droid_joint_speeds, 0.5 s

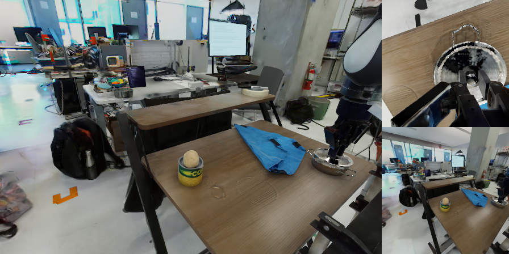R joints -14 34 -5 -132 10 167 -16, 471 -184 63, 1 0 -100, 22 97 0, 17. Camera 275 438 355, 77 -48 -42, -51 -86 3

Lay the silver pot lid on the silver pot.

[0.00, 0.01, 0.00, 0.00, 0.00, -0.02, 0.00, 0.99]
